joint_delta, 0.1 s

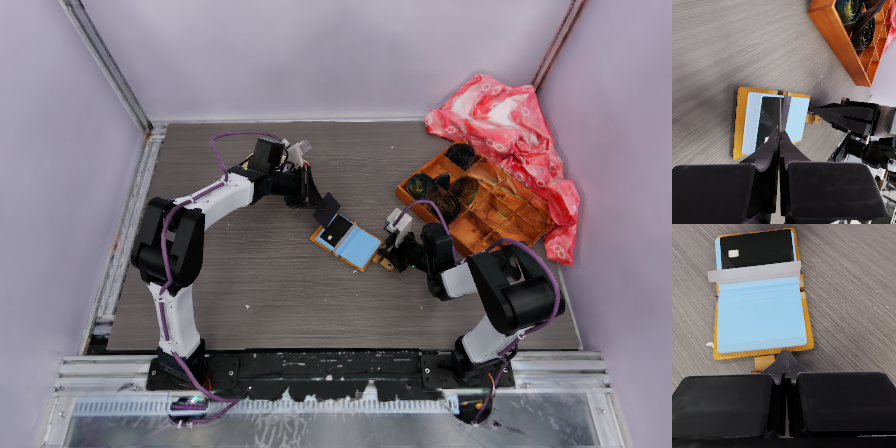R joints 17 93 18 45 -31 -14, 297 -134 19, 57 71 -42, 77 -64 -3, 0. L joints -23 115 80 -14 37 -27, 391 17 93, 25 -76 -60, -28 -65 70, 1. Camera -158 -29 966, 49 1 -87, -1 -100 -2

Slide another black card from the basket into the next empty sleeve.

R500503516503487490500 L494520428662609426499
